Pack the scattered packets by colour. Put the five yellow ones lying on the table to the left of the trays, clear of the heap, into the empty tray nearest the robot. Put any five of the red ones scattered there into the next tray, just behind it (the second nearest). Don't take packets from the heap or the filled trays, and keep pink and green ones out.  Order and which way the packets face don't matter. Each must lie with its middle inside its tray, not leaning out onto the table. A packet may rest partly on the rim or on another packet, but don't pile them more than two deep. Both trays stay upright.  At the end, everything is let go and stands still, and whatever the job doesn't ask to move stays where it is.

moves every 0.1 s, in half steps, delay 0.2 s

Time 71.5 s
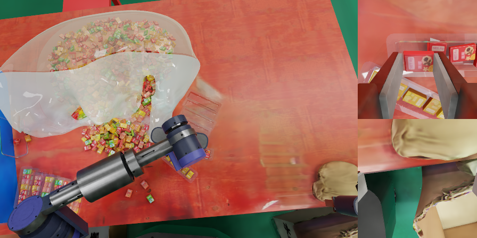C572 R610689245500600502600500496090e616674186 L492706289500600500599500483025e420626241

L496504500500502500500
L492506503500504500500
L494508502
L498508500
L500506500
L500504500
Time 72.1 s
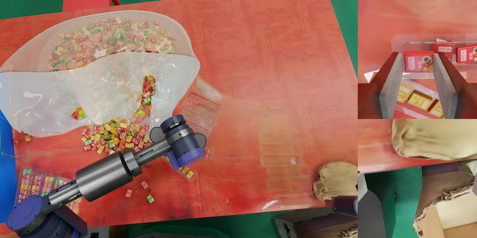C572 R610689245500600502600500496090e616674186 L491707289500600500598500481025e419626241

L500502500500502500514
L500500500500502500505e494494506
Le494494506
hold
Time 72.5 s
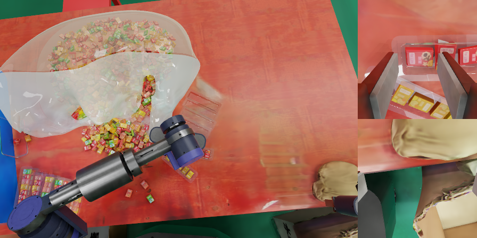C572 R610689245500600502600500496090e616674186 L491708289499600500598500481033e419626241

hold
hold
hold
L500484500
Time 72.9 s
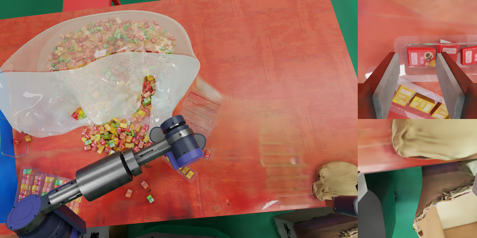C572 R610689245500600502600500496090e616674186 L491708290499600500598501480030e419626241

L500466500
L498438502
L494418502
L492410505500500500529
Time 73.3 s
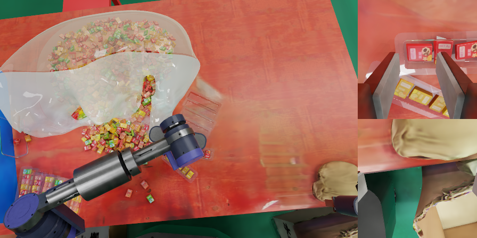C572 R610689245500600502600500496090e616674186 L491703289500600500598500480030e418624243

L490410507500500500529
L492430507500500498540
L494450504500500498530
L496476500500500500514
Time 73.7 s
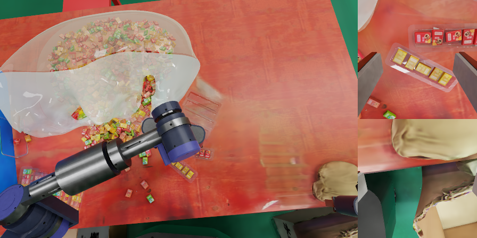C572 R610689245500600502600500496090e616674186 L489685290500600500598500480067e415618246

L500494500
hold
hold
hold
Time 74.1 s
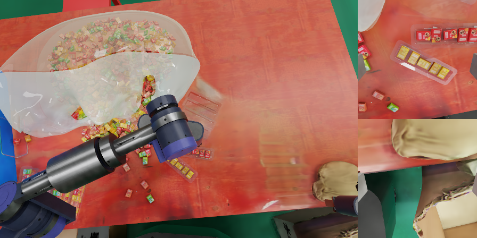C572 R610689245500600502600500496090e616674186 L489681291500600500598500480089e414615248

hold
hold
hold
hold
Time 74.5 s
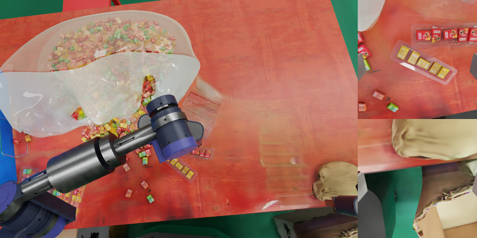C572 R610689245500600502600500496090e616674186 L489681290500600500598500480089e414615248

hold
hold
hold
hold
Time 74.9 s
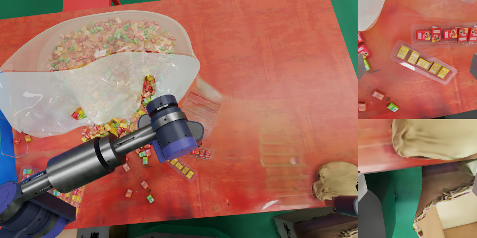C572 R610689245500600502600500496090e616674186 L489681290500600500598500480089e414615248

hold
hold
hold
hold
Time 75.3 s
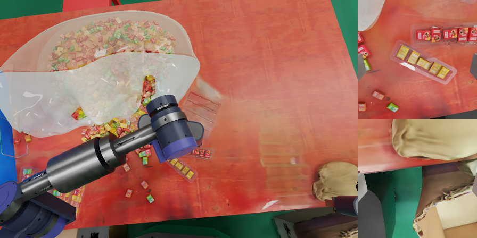C572 R610689245500600502600500496090e616674186 L489681290500600500598500480089e414615248

done
